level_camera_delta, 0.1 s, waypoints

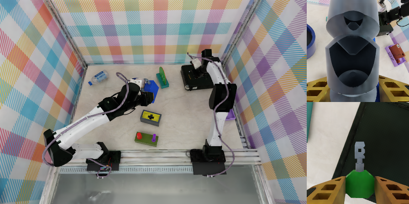R 272 841 699, -22 90 38, 89 3 45, 33. L -39 677 433, 52 56 65, 85 -41 -32, 40. Camera 967, -1 87 50, 100 1 0

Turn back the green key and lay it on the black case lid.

R511517496496500496467 L500500501500498500461
